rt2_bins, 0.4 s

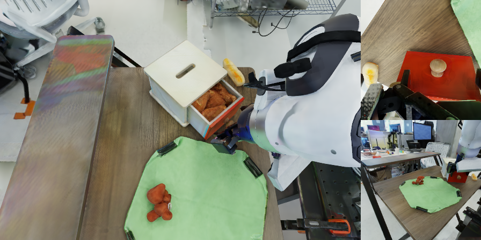R 505 -56 70, 25 -42 -87, 68 71 -15, 86. Camera 598 189 562, 4 -44 -89, -100 -8 -1

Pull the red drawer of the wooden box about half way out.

0 119 143 160 129 127 128 0
